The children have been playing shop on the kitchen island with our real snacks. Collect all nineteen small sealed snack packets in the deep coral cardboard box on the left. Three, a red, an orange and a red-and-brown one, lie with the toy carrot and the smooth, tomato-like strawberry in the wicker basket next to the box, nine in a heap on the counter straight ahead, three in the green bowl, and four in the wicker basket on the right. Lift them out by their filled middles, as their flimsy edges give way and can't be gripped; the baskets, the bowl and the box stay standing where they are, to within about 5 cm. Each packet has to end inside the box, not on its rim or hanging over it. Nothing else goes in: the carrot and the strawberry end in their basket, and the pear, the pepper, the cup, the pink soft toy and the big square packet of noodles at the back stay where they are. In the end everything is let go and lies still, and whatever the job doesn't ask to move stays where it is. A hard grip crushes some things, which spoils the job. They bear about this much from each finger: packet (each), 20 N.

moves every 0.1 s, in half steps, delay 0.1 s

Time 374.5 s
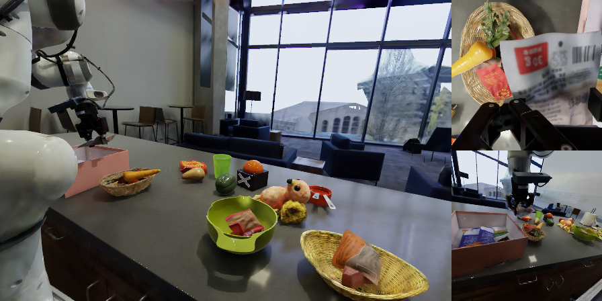C513 R368550468526596494409526531067e399455365

R419518550495502506500
R421530551496502505500
R415540554496502505500
R431534544495502503500
R446554536495502503500
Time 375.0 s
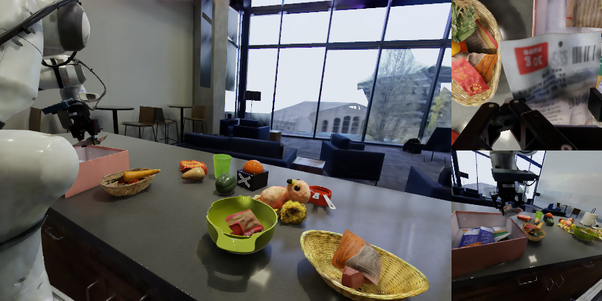C513 R356554475525597494409525532067e395462375

R461566528495500503500
R471572522
R472570521
R476548519
R480540517
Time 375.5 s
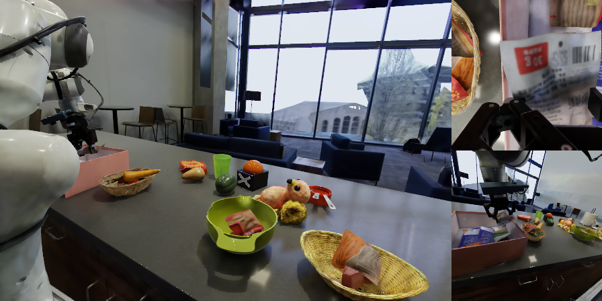C513 R352565477525596491409527532067e392468381

R484534516
R486532514
R487532513
R487530510
R487530510
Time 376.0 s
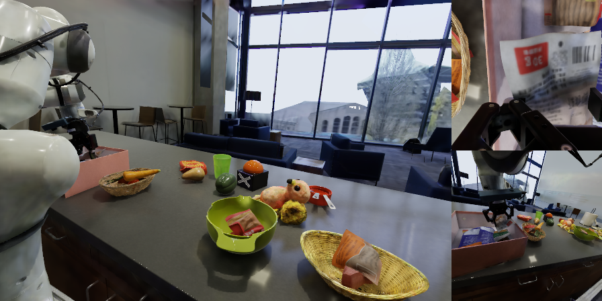C513 R351570478525596491409526532067e391471383

R488528508
R488528508
R489524507
R489518507
R491514505
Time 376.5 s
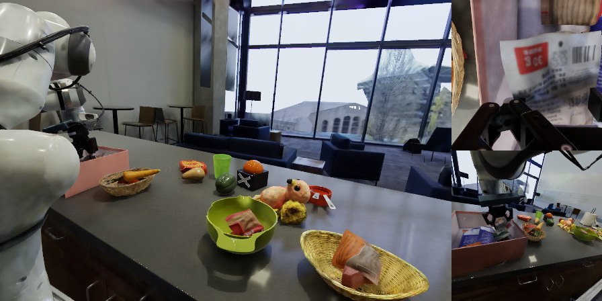C513 R351574478525596491409526532067e391472385

R491510505
R491508505
R491508505
R492508504
R493506502
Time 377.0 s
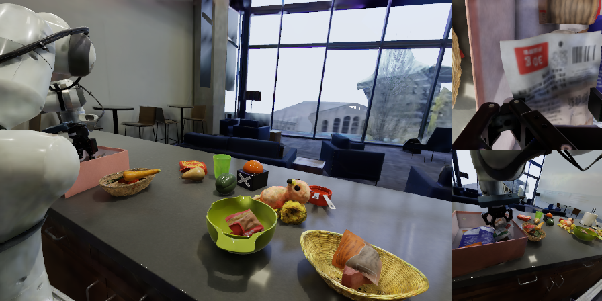C513 R350574479524597492409525532067e391472385

R496504499
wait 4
R498504499
R498510499
R498516499
R497522497
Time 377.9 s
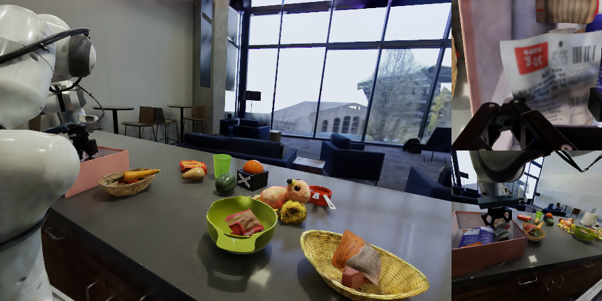C513 R350576479524597492408525532067e391473385

R498524496
R498524496
R500524497
R501522496
R501522496
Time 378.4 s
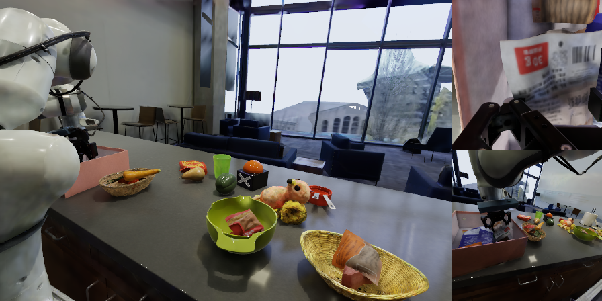C513 R350579480523597492408525531067e390474386

R501522496
R502522494
R502524494
R500500500
hold
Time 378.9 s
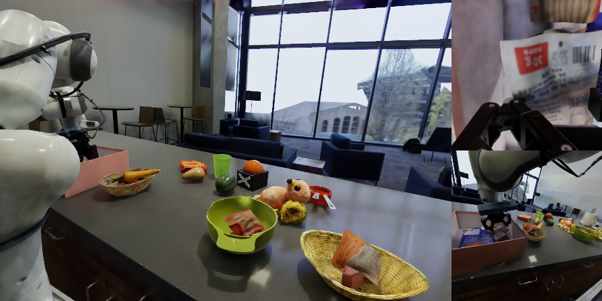C513 R350581480523597492408524531067e390475387

hold
hold
R500498500500500500516
R500498500500500500516
R497490500500500500514
R494480500500500500505
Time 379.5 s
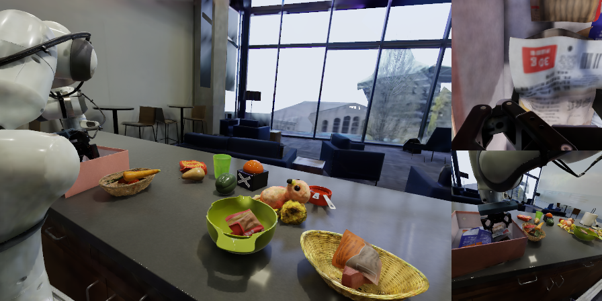C513 R350581480523597492408524531083e390475387

R496454499
R501428496
R517392486
R529366475
R561368455501512498500
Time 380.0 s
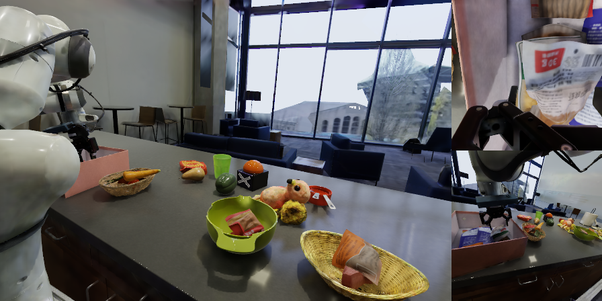C513 R350570481523597494409524532082e391471383

R590380437504524498500
R607422425506530500500
R613460415505530497500
R607486412507530498500
R579502428506522500500
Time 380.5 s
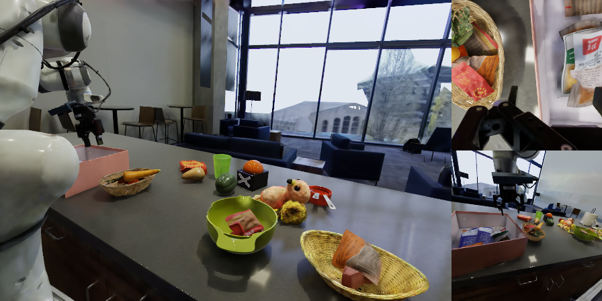C513 R365553474524597494415524546082e396460372

R573506428507522501500
R575506430508524499500
R584504427510526501500
R570502436508522499500
R574500434508522499500
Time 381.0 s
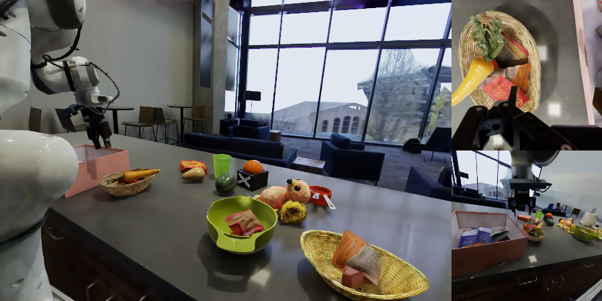C513 R379554465524597494422522558082e401452361

R575500432510522501500
R580502429510526501500
R567500439510520501500
R568500437510522501500
R570500436510522501500
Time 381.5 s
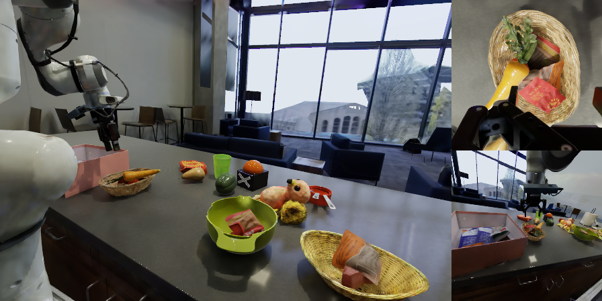C513 R392554458524597496430520569082e404448351

R578502429510526501500
R564502439510520501500
R567502439510520501500
R568502437510522501500
R578502432511526499500
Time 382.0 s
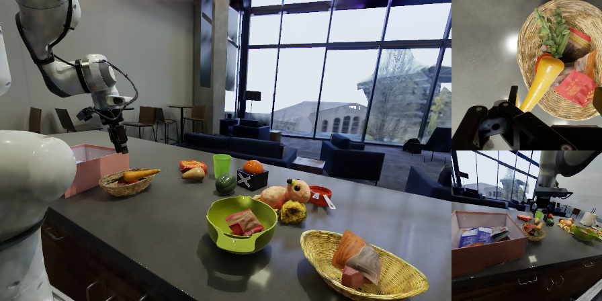C513 R405554450523597497440517578082e407445342

R563502441508520499500
R566502440510520501500
R569502440511522499500
R578502435511524499500
R565502445510520498500
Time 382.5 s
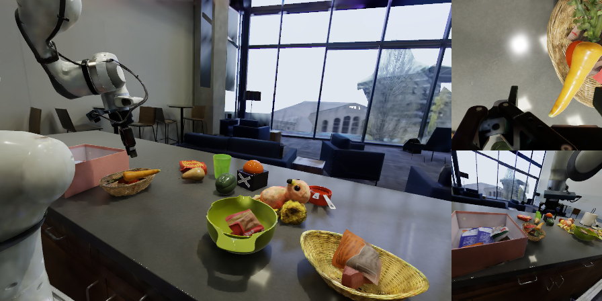C513 R418554442522597498452513587082e408444333

R566500443510520498500
R570500441511522496500
R580502436511524496500
R568502447509518495500
R570500444509518495500
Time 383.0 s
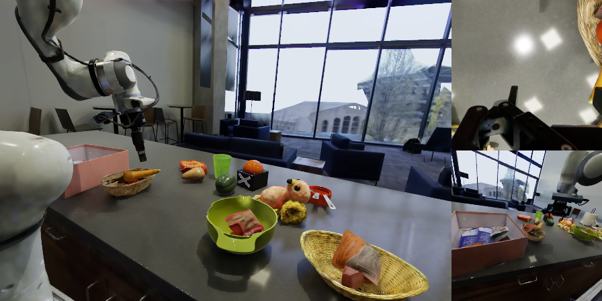C513 R430555434521598499464509593082e409444324

R574500442511520493500
R585500439511522493500
R571500447509518492500
R572500445509520492500
R575500445509520492500
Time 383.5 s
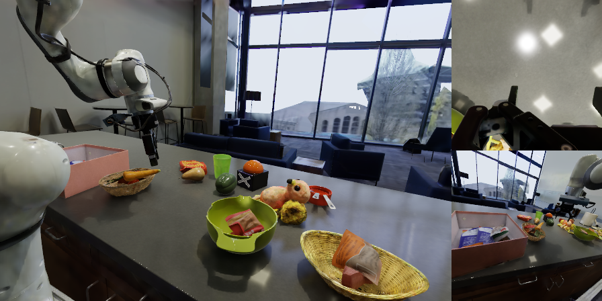C513 R443554426520598501477504597082e409444317

R584500440509522492500
R571500447509518492500
R572500445509520492500
R573500444509520492500
R581502440509522492500
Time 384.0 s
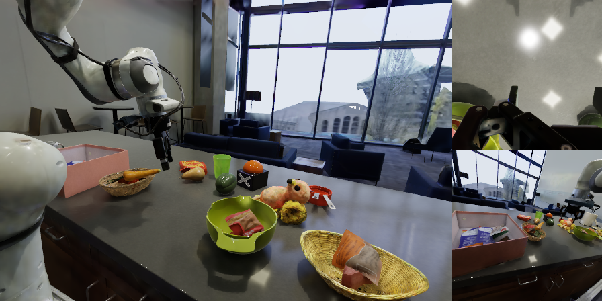C513 R456555418521598503490499600082e408445312

R566502449508518494500
R568502447508518494500
R572500445508520494500
R581500440508522494500
R566500449505518494500
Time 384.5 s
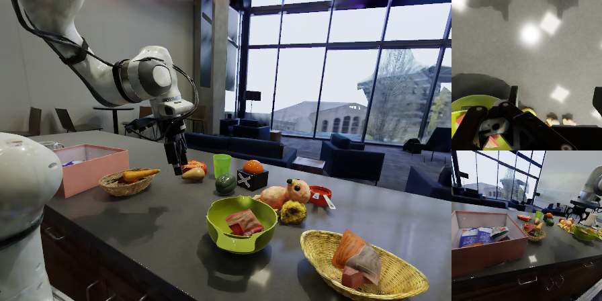C513 R469555410521598505504494600082e407445309

R568500447505518494500
R569500448505518494500
R580502442508522494500
R565502450505516494500
R568504447505518494500
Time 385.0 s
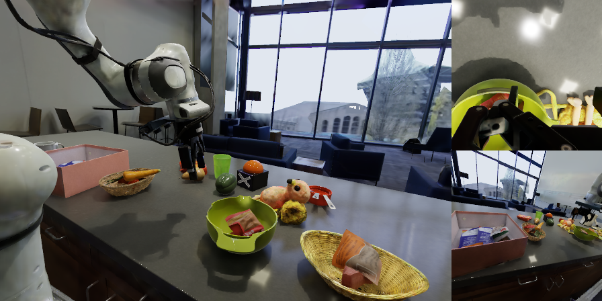C513 R483554402521598506518490598082e406445308

R569504448505518494500
R580504445505520494500
R568506453504516495500
R571506453503516497500
R577504452503516497500
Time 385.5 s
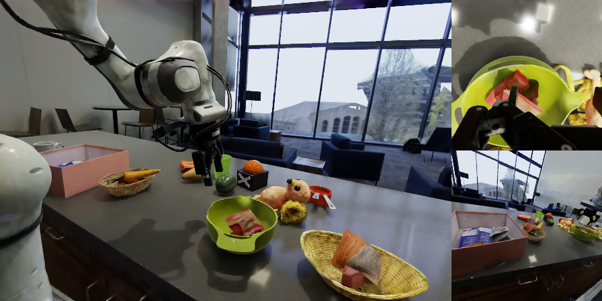C513 R494555394522597509531485594082e407445308

R588502448503518497500
R576500459501514496500
R577502458503514497500
R579502459501516498500
R588502454503520500500
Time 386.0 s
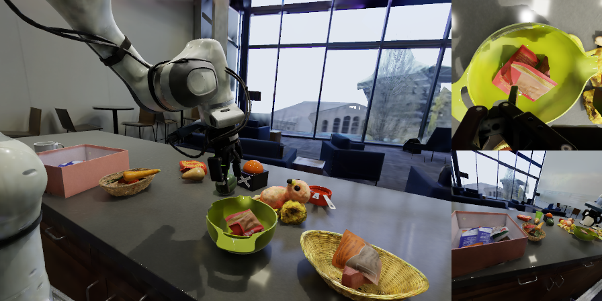C513 R507555386523597510543481588082e409445310

R575502464503516500500
R578502463503516500500
R579504462504516501500
R587502455504520501500
R573502462503514500500
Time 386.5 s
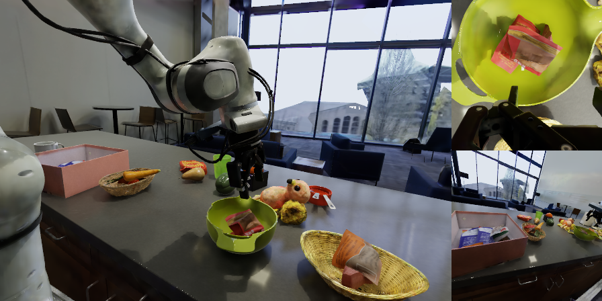C513 R520555378523597511555478580082e413444314

R577502461503516500500
R579504462504516501500
R590504455504520501500
R576504462503514500500
R577504461503514500500
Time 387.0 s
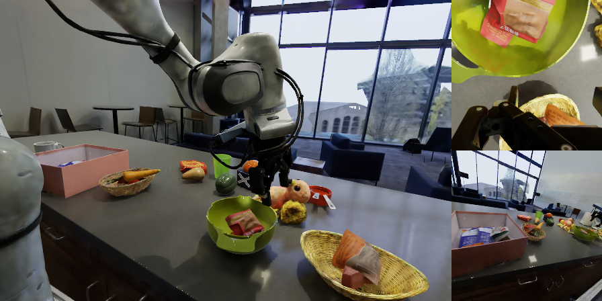C513 R533555370524596512565475571082e419444319

R580504460503516500500
R588504457504520501500
R575504464502516501500
R579508462502516501500
R582512462502516504500
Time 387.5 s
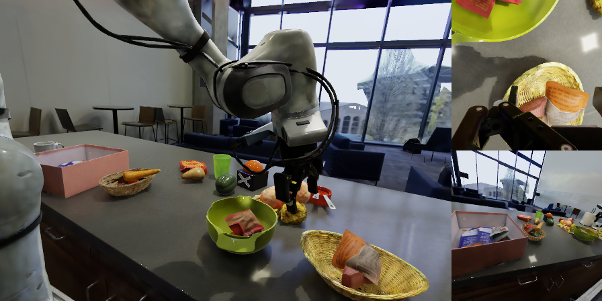C513 R546555363525596514574472561082e426445326

R584514459502518504500
R573514462502514504500
R563522469499510504500
R552526478499506504500
R544526482498504506500
